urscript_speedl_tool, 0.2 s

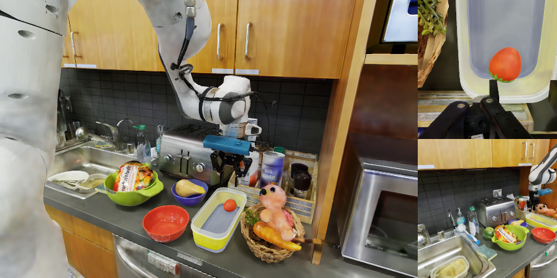R 76 379 681, -2 100 0, -91 -2 41, 49. Camera 502, 1 32 95, 100 -2 0

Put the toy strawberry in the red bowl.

speedl(in_tool([-0.001, -0.003, 0.000, 0.00, -0.04, 0.00]), a=5)
rq_move(111)
